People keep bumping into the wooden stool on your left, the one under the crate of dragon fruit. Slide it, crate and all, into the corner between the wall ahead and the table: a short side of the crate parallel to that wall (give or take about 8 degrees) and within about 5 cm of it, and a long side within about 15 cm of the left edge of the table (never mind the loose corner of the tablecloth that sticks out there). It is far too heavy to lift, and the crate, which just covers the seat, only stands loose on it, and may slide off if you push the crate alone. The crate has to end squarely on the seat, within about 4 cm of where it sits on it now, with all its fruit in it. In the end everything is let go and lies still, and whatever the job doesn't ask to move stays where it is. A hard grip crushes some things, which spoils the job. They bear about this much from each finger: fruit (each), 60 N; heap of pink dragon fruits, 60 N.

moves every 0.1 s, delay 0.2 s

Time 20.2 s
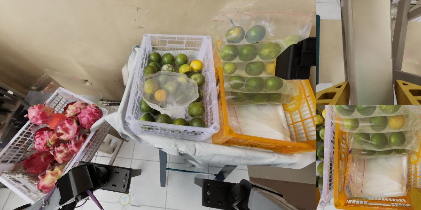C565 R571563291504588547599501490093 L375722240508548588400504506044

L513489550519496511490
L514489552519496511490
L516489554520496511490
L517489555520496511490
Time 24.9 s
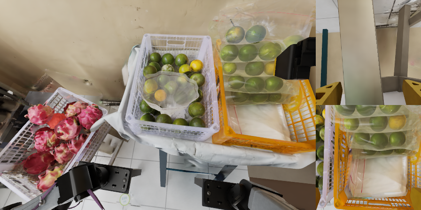C565 R571563291504588547599501490093 L373722239514557581402500518061

L523505515505512492500
L522504513505508494500
L521503510505504495500
L519504508504503495500
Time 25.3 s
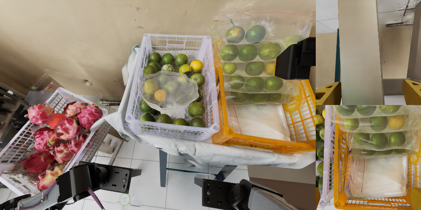C565 R571563291504588547599501490093 L373723242528556578405504531061

L519505508504502495500
L519506508504502495500
L518504507503502495500
L512501505502501497500
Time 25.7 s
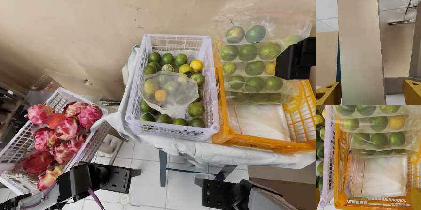C565 R571563291504588547599501490093 L375723242529555578405504532061

L504499502
L503501501
L503501501500501499460
L503501501500500499460
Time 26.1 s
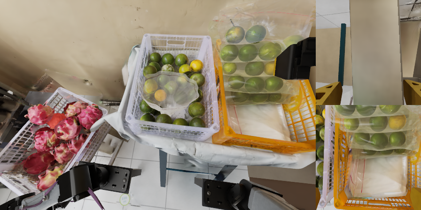C565 R571563291504588547599501490093 L378723244532552579406506533061

L503500501500501499460
L505500500500501498460
L505501500500501498460
L505501500500501498460
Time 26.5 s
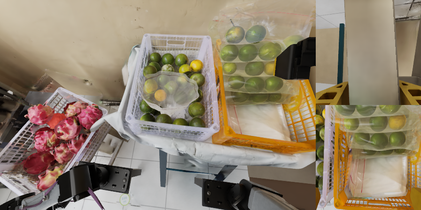C565 R571563291504588547599501490093 L377723244530552580406505533042

L505500500
L505501500
L505500500
L505500500
L505501500
L505501500
L505500500
L505501500
L505498503501499498490
L504497507503497498490
L505495511505496498490
L502494514507494498490
L502493518509492498490
L502492521511490498490
L503491526513488498490
L503490530515486498490
L503490535516484498490
L504490542518482497490
L506491545518482497490
L508491546518482497490
L509491546519482498490
L510491546519481498490
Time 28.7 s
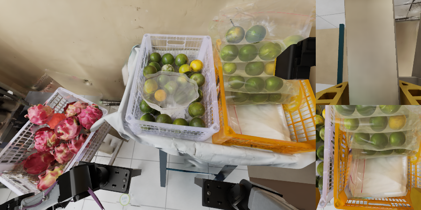C565 R571563291504588547599501490093 L377724244530552580405505532043

L511491547519482498490
L512491548520482498490
L512491547520482498490
L513492550520482499490
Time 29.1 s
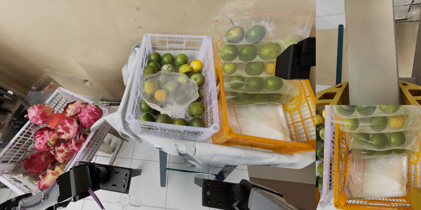C565 R571563291504588547599501490093 L378724244529553580405505531043

L514492550520482499490
L516492551520482499490
L520492557522482498490
L518493557521482499490
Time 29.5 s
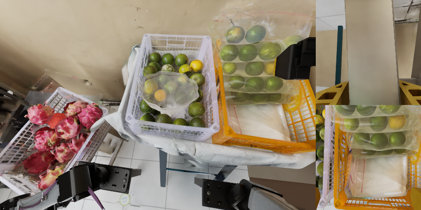C565 R571563291504588547599501490093 L378724245528554579405504530043

L520492561523482499490
L520493560522482500490
L523492568524482499490
L522494565522482500490
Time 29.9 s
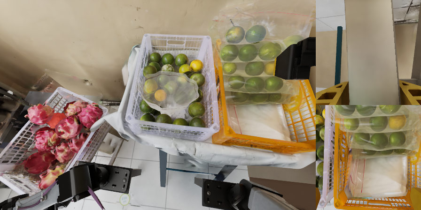C565 R571563291504588547599501490093 L378724245527555579405504530043

L523492567525483500490
L522493565523483501490
L523492566526483500490
L523493565524483500490
